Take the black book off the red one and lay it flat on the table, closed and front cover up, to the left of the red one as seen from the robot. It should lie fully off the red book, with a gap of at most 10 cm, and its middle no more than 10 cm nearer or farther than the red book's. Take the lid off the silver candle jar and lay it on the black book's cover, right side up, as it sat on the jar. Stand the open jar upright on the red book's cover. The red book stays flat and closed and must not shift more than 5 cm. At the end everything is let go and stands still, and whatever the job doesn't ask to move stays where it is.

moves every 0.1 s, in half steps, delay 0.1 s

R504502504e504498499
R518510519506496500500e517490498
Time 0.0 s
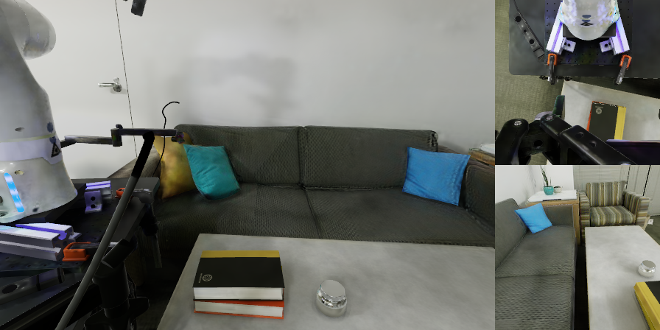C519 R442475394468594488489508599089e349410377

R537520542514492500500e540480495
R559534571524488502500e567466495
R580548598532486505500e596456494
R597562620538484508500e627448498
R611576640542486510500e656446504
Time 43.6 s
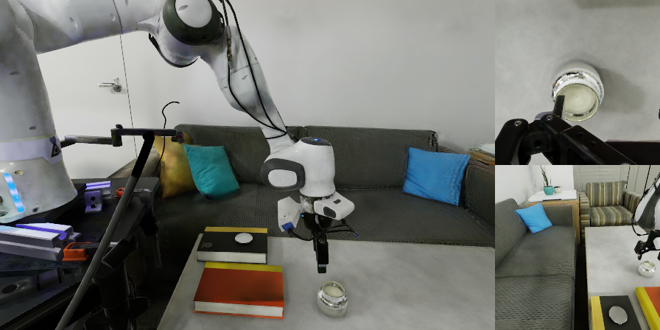C519 R550627406511599499511499599089e464480415

R523496467500492506500
R521496469500494506500
R519494471500494506500
R516494468498494504500
R516494468498494504500
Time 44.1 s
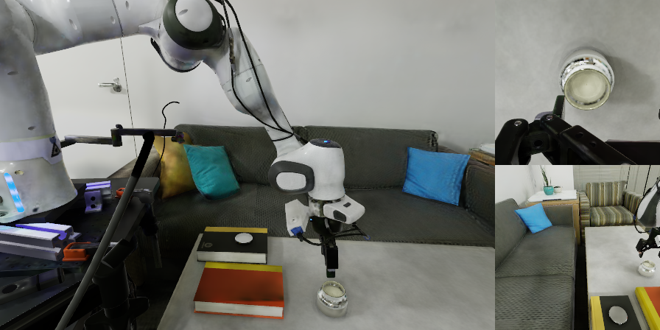C519 R554627404510599500511499599089e465482412

R516494468498494504500
R516494468500494506500
R512494469500494506500
R508494473500494506500
R503494477498494504500
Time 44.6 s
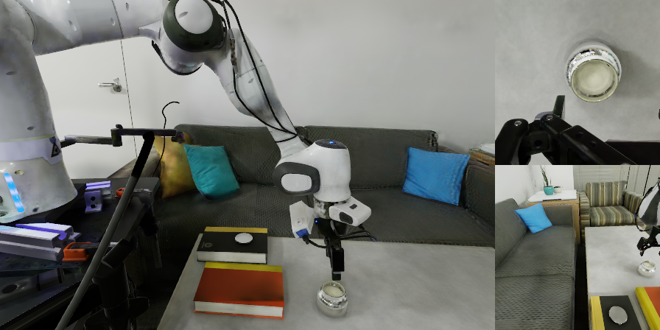C519 R556627401510599500511499599089e466484410

R502494482498494504500
R500494483498494504500
R500494483498494504500
R500496489
R499496493
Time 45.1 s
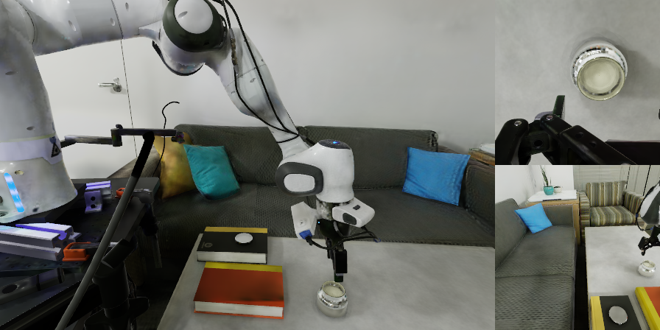C519 R557627399509600499508500600089e466484409

hold
R498498504
R498498504
R498498504
R498498504
R497498503
R497498503
R497498503
R497498503
R497498503
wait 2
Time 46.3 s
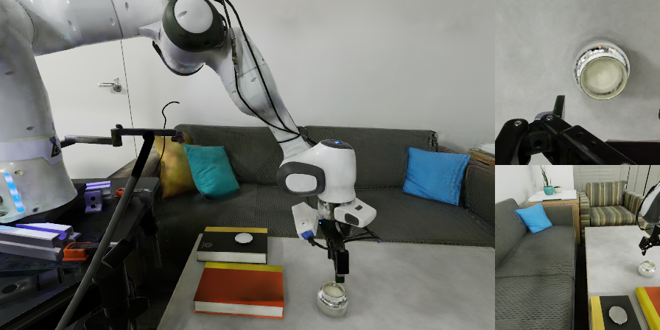C519 R557627399509600499507500600089e466484409

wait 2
R499524499
R499552499
R500576497500502500492
R506596497501502499492
R511590497501502499493
R517576498
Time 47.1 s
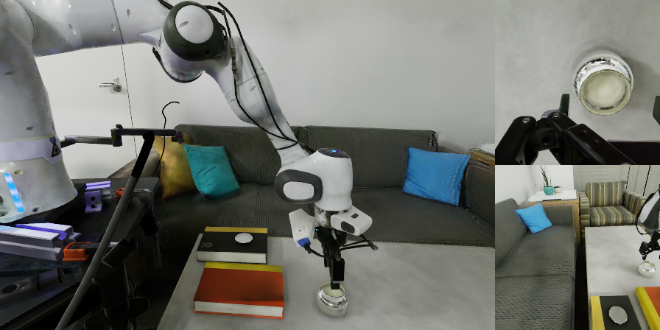C519 R554634399507600499507501600081e466489408

R521558499
R523546501
R520534500
R517526500
R513522499
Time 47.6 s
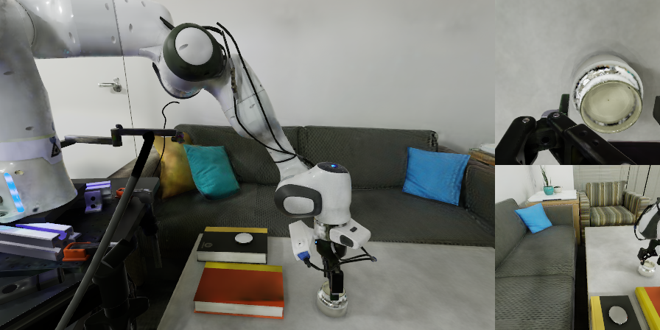C519 R555641399508600499507500600081e465497406

R511518497
R511516497
R510516496
R509514497
R508512500
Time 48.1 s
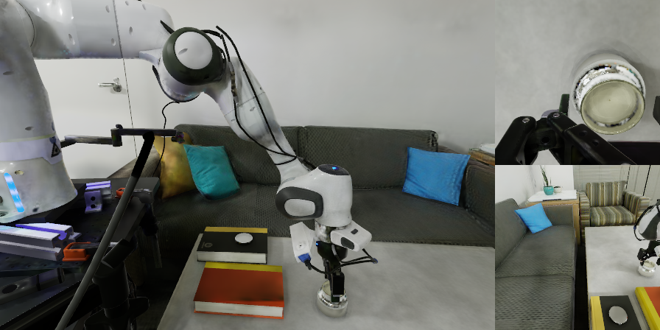C519 R556643398508600499508500600081e465500405

R507506502500500497460
R504500504501500499460
R503498503500500500460
R501496501500500500460
R500490500500500500460e507482493
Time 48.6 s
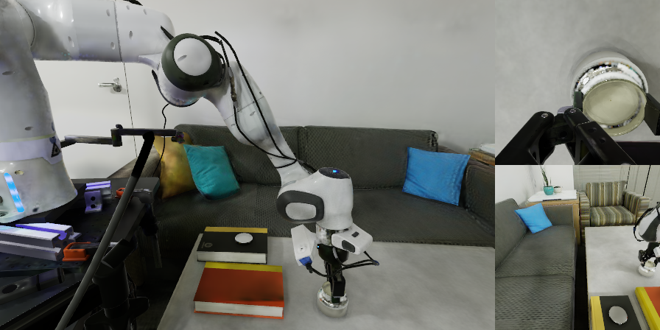C519 R557644399508600500508500600060e465502404

R499482499500500500460e509472495
R499470499500502500460
R499456499
R497434500
R494416503
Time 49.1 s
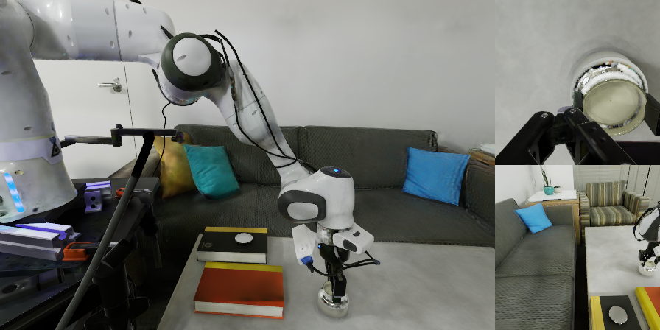C519 R558643398508600499508500600060e466500403

R491406503
R487402504
R480422505
R474444505
R472464505
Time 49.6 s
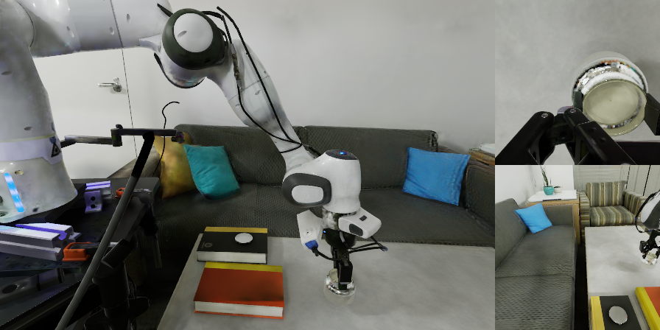C519 R560632398509600500510499599060e467491405

R474474502499494501490
R477478502499494501490
R480480500
R479488495
R476498490
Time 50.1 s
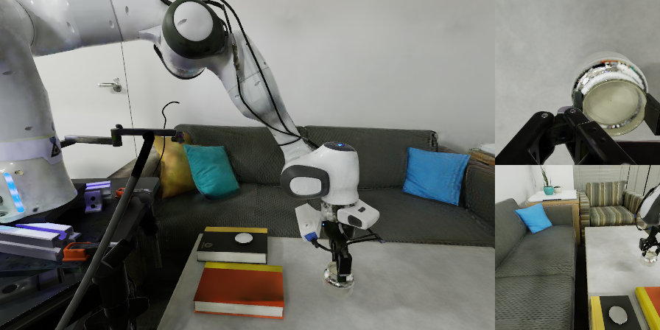C519 R560628400509600500508499600060e467486406

R479508487
R486512488
R494510494
R503506500
R507502502
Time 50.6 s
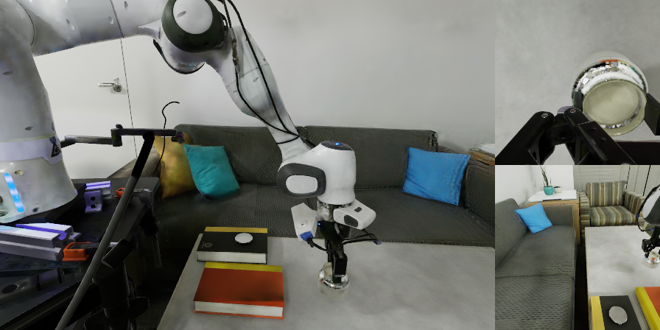C519 R556628398507600499508501600060e467483407

R508502503
R508502503
R508502503
R508502503
R507504502
R503504500
R501506499
R501506499
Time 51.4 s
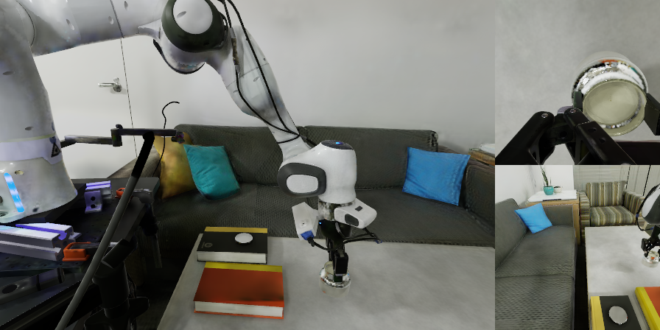C519 R557627399508600499508500600060e467483407

R501506499
R501506499
R500504497
hold
hold
hold
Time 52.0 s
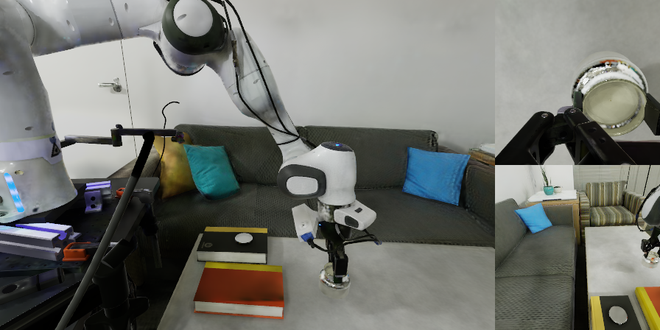C519 R557628399508600499508500600060e467484407

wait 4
R473498506
R449496510
R420494515
R402488519
R391478521
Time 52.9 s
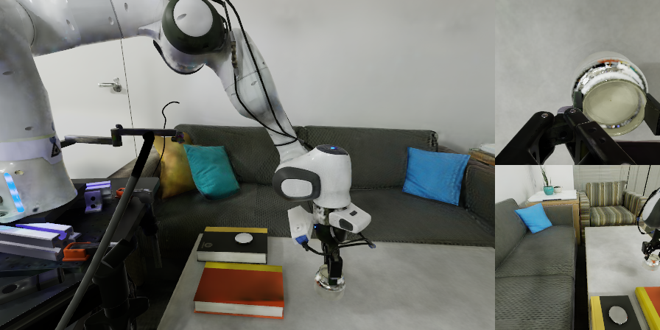C519 R552630399508600500508499600060e467483407

R386470523
R384466520
R382462518
R382462515
R384462514
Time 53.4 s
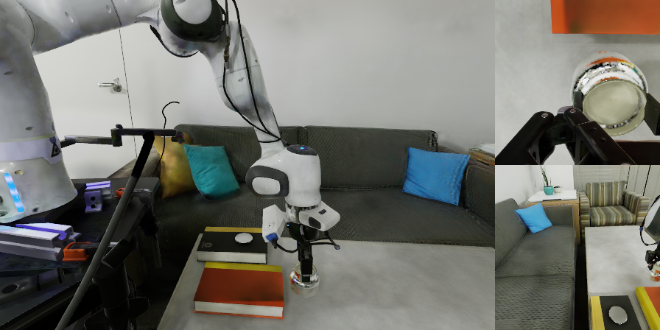C519 R536631403508600500509499600060e466475410

R384462514
R385462513
R388462513
R389462511
R394462510
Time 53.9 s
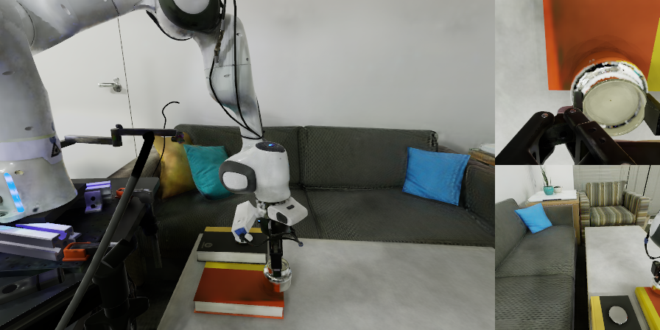C519 R518630407508600500509500600060e465468410

R399462507
R421464504
R436474500
R450484500
R458490499
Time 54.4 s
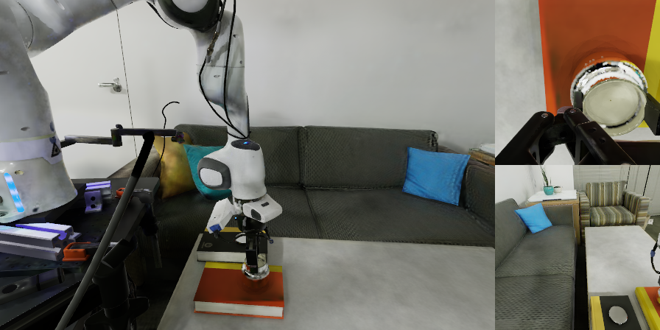C519 R503630410507600500509499600060e466465405

R466494499
R476500498
R483506497
R489510497496496496490
R492512497497496494490
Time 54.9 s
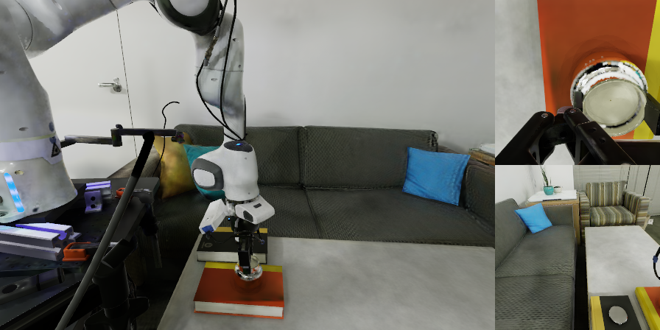C519 R499631410506600500509499600060e467466403

R497514500497496494490
R500512500
R503506500
hold
hold
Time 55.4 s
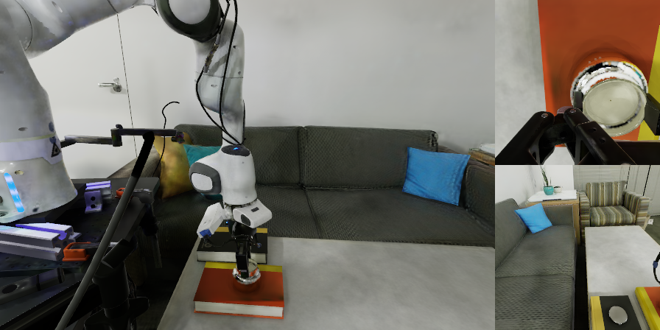C519 R498633409507600500509500600060e467468403

hold
R503498500499496496530
R500498500500498497530
R499498499499500499530
R496498498500500500522
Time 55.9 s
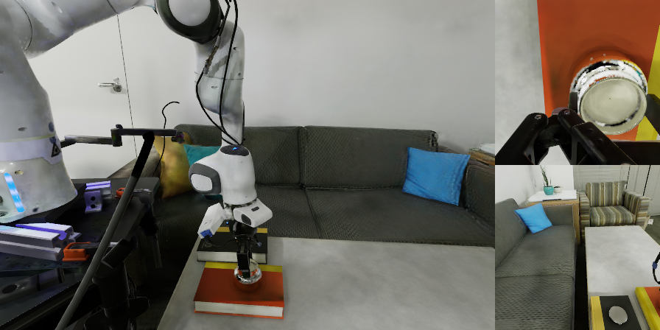C519 R499633410509600500508500600072e468469402

R493482498499500501513
R492464500
R492440500
R492418500
R492390500
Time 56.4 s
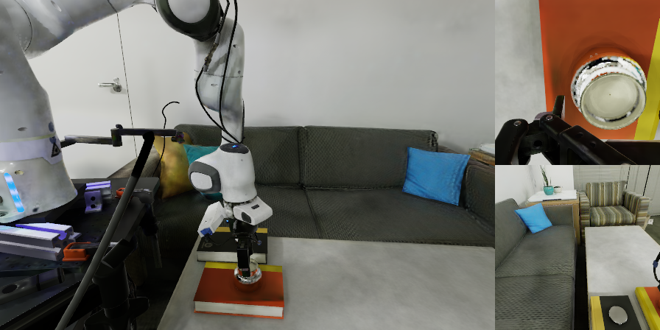C519 R500630409510600499508500600089e467465402

R487372501
R484372501
R480380500
R477412499500502506500
R477442499500502506500
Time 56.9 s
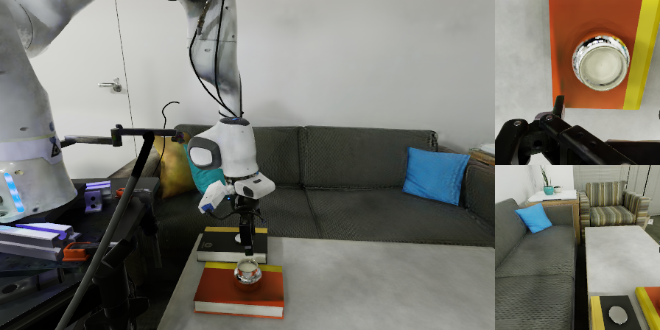C519 R501614410511599499507500600089e462451404

R477468499500504506500
R480482497500504506500
R484488498500504506500
R489488500501506504500
R491486503
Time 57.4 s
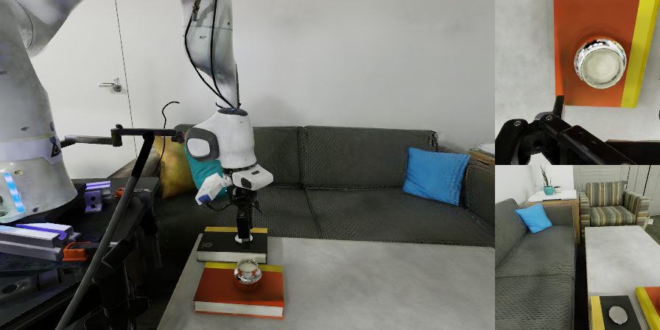C519 R499610409510600499506501600089e460446405

R496486504
R497490503
R499496501
hold
R499504499
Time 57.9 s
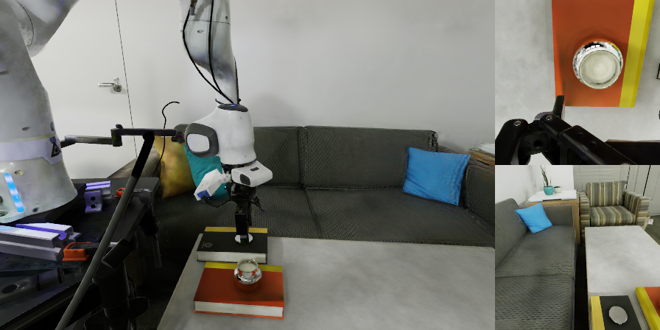C519 R498607410509600499508500600089e458444406

R500504497
R501504499
R503504500
R503504500
R503504500
R503504500
R503504500
R503504500
R503504500
R503504500
R503504500
R503504500
R503504500
R503504500
R503502500
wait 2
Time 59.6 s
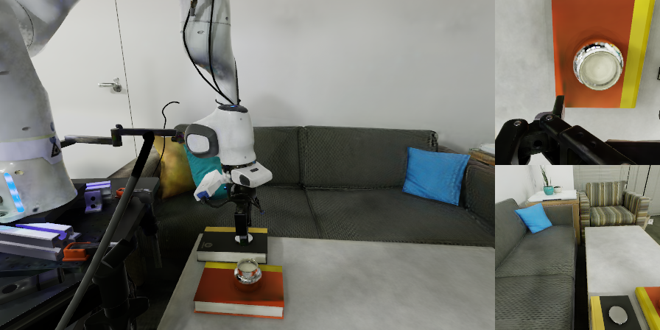C519 R498608410508600499508500600089e458444406

done
